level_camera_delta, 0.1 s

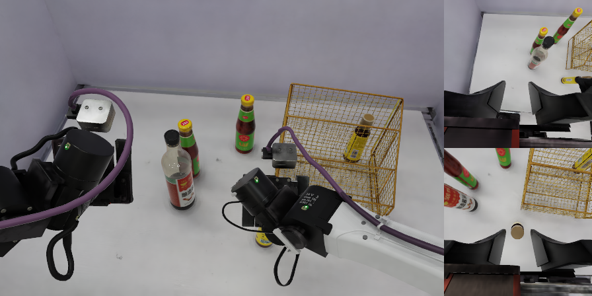R 99 631 362, 5 67 74, 100 -2 -5, 59. L -197 497 350, 1 55 84, 100 2 -3, 54. Camera 777, 0 77 64, 100 0 0

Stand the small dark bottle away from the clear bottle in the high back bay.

R497497501500500501501 L500500500500500500501
